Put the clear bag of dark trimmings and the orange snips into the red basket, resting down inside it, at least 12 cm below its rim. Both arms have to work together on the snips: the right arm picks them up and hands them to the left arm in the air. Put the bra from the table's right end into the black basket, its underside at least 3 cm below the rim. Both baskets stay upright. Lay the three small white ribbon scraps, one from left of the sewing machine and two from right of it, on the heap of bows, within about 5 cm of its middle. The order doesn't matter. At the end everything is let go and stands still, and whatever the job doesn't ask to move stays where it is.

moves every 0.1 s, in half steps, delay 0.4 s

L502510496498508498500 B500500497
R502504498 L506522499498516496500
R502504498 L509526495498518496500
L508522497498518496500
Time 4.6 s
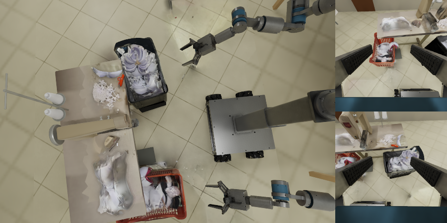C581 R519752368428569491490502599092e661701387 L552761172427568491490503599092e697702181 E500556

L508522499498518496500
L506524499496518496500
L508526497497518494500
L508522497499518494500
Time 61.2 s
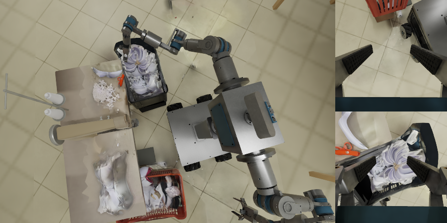C581 R421831409479598504515500599079e512767392 L627876123463593505517501599092e691732157 E500556

B511493521
B510494521
B510494521
B510494521
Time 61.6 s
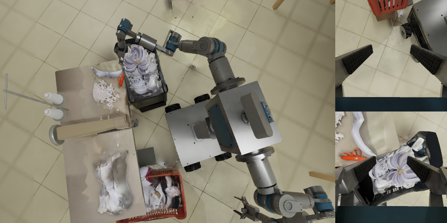C581 R412831402479598503511500599079e504767388 L630876125462593504512501599092e693732162 E500556

B510494521
B510493521
B510493521
B510493521
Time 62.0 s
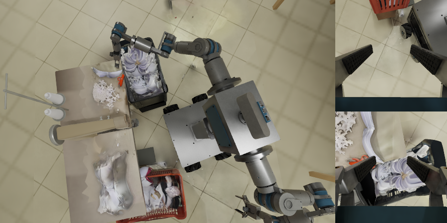C581 R404831395479598502507500600079e496767385 L633876127462593502508501600092e694732166 E500556

B510494521
B510494521
B507495515
B505496510
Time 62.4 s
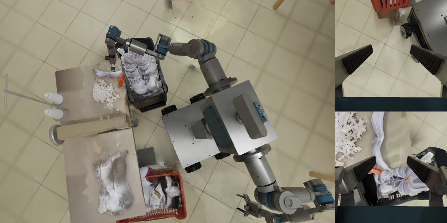C581 R397831389479598501504500600079e490767383 L635876129462593501505501600092e695732170 E500556

B503496505
hold
hold
hold
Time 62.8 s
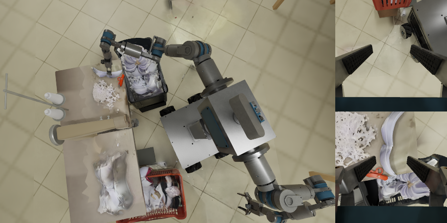C581 R390831382479598500500500600079e483767379 L638876131462593500501501600092e696732175 E500556

hold
R495506491
R491514482
R490516480
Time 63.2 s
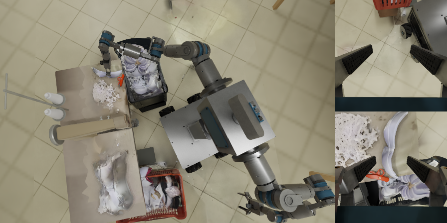C581 R389831380479598500499500600079e481767378 L639876131462593499500501600092e696732176 E500556

R492512485
R494516493
R495524497
R494526499
R496528500
